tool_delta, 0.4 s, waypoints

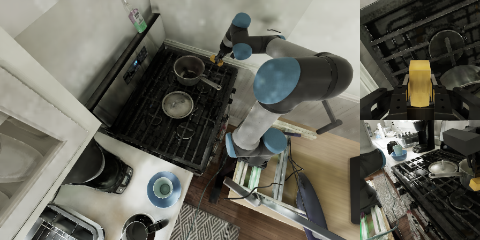R 234 785 767, -15 98 14, -70 0 -72, 25. Camera 967, 0 90 43, 100 0 0

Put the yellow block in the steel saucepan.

R393626509494500471475
